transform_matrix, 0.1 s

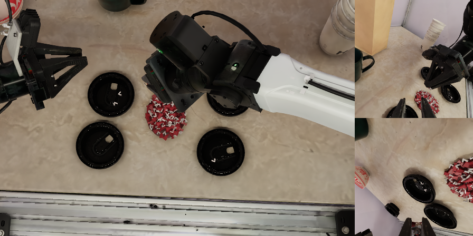R 258 39 110, 21 55 -81, -69 -50 -52, 13. L 274 156 170, 41 -89 -20, -81 -45 38, 20. Camera 1 6 860, 24 -2 -97, -1 -100 1
right matrix: 0.689 -0.693 0.212 0.258 -0.669 -0.497 0.553 0.039 -0.278 -0.523 -0.806 0.110; gripper: 0.013
left matrix: 0.426 -0.807 0.410 0.274 -0.003 -0.454 -0.891 0.156 0.905 0.378 -0.196 0.170; gripper: 0.020

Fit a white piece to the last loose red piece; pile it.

right matrix: 0.658 -0.746 0.104 0.234 -0.739 -0.614 0.276 0.016 -0.142 -0.258 -0.956 0.086; gripper: 0.010
left matrix: 0.421 -0.813 0.403 0.268 -0.016 -0.451 -0.893 0.161 0.907 0.369 -0.202 0.165
